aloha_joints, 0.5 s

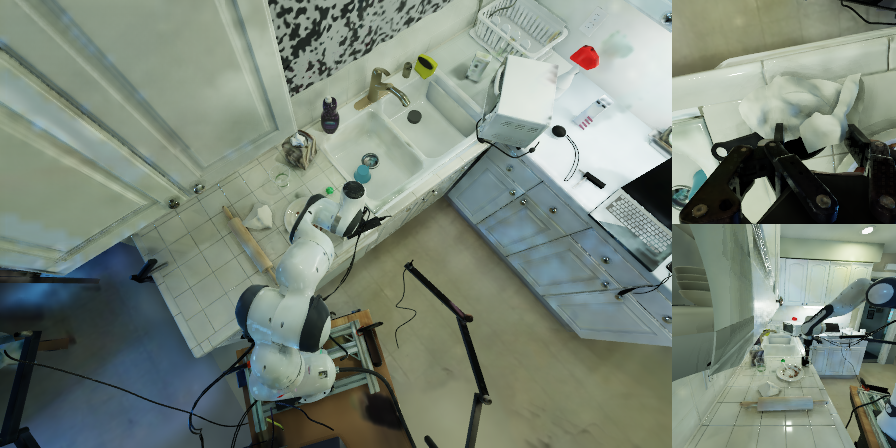R joints -10 18 -28 -120 13 135 -53, 464 -344 86, 0 0 -100, -14 99 0, 57. Camera 128 -179 1258, 29 -9 -95, -31 -95 0
[-0.170, 0.316, -0.484, -2.091, 0.220, 2.354, -0.932, 0.68]

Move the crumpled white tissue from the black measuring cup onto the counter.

[-0.165, 0.305, -0.486, -2.112, 0.215, 2.371, -0.927, 0.00]
